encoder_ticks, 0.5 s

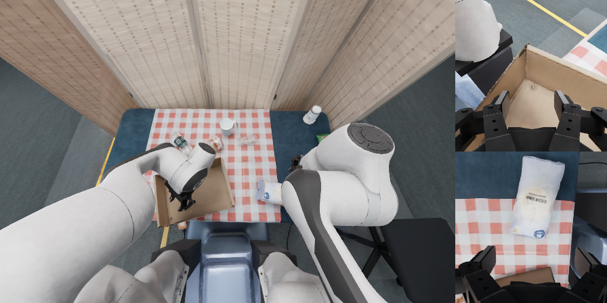R joints 0 -40 0 -152 0 112 45, 332 -252 319, -1 1 -100, -100 1 1, 85. L joints -23 -1 2 -147 16 104 147, 269 211 154, -50 48 -72, 69 73 1, 50. Camera 207 -21 873, 40 1 -91, 1 -100 -1
2047,1596,2045,314,2050,3322,2558,85,1781,2035,2075,379,2229,3228,3721,50

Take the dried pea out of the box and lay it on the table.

2047,1596,2045,314,2050,3322,2558,85,1777,2045,2072,373,2242,3238,3733,50
